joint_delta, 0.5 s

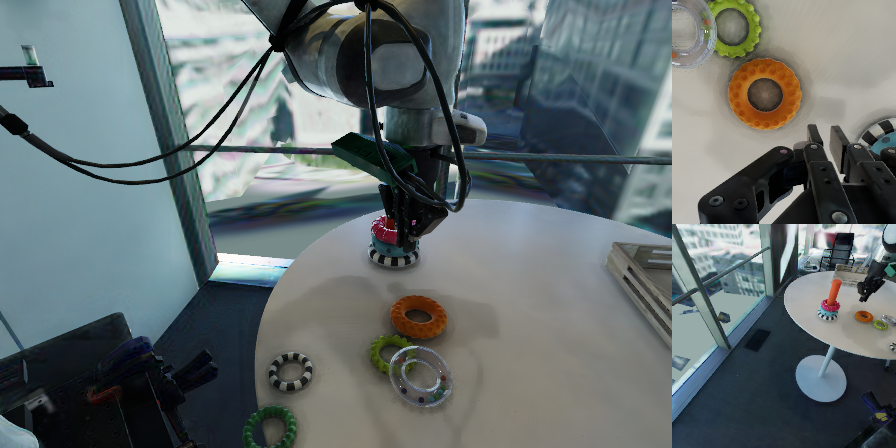R joints -8 19 -2 -117 3 136 -1, 591 -98 121, 0 2 -100, 15 99 2, 13. Camera 204 -418 428, 53 70 -48, 78 -62 -3

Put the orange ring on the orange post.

R493546491471496577483533
